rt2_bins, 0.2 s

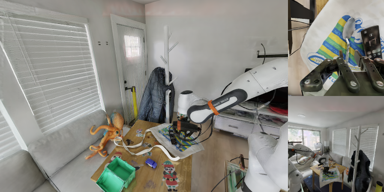R 391 -89 39, 2 0 -100, 99 17 2, 32. Camera 256 576 618, 50 -78 -36, -85 -52 -6

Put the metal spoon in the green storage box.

0 128 127 124 129 129 127 164
